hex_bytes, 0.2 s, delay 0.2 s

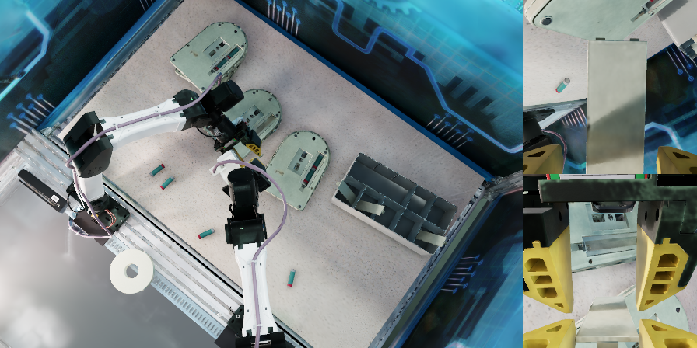R -34 1084 262, 1 65 76, 77 -49 40, 28. L -30 1124 295, 63 54 -56, 77 -47 42, 45. Camera 1281, 0 98 22, 100 0 0

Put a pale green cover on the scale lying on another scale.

800800800800800800C1B8047FA8037F77FD804827
